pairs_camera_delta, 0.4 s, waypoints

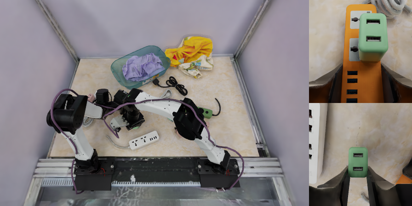R -94 111 859, -18 64 75, -62 -66 42, 26. L -133 17 959, 87 -17 46, 40 79 -46, 49. Camera 857, -3 -49 -87

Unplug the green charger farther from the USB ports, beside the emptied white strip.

R: position x=+8 y=+5 z=+15 rotation rx=+3.0 ry=+3.4 rz=-1.1 grip=-26 | L: position x=+0 y=+0 z=+0 rotation rx=-0.1 ry=+0.0 rz=+0.0 grip=-41
